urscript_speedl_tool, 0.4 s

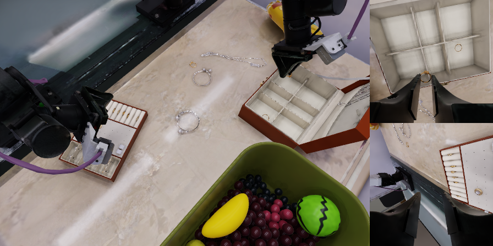R -184 497 296, 64 64 43, -46 76 -45, 39. L 279 522 416, 30 82 -49, -81 -5 -58, 20. Camera 622, 0 89 45, 100 0 0

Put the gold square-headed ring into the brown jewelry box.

speedl(in_tool([0.000, 0.000, 0.000, 0.00, 0.00, 0.00]), a=5) # right
rq_move(139) # right
speedl(in_tool([-0.006, -0.039, 0.087, 0.15, -0.09, -0.14]), a=5) # left
rq_move(212) # left
